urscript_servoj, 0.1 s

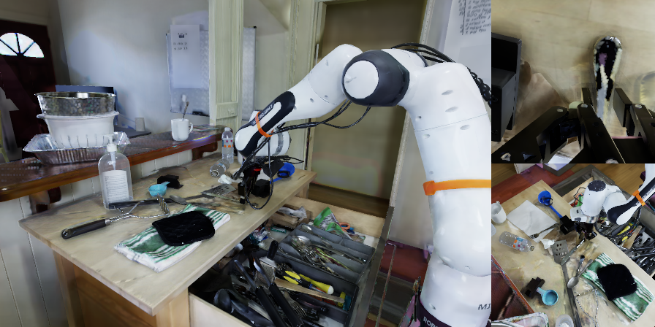R joints -2 24 -8 -109 13 142 -37, 662 -99 18, 18 5 -98, -31 95 -1, 28. Camera 15 626 464, 64 -71 -30, -74 -67 2
servoj([-0.0327, 0.4107, -0.1428, -1.9099, 0.2254, 2.4840, -0.6509])
rq_move(174)

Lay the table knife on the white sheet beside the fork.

servoj([-0.0462, 0.4128, -0.1277, -1.9165, 0.2495, 2.4992, -0.6843])
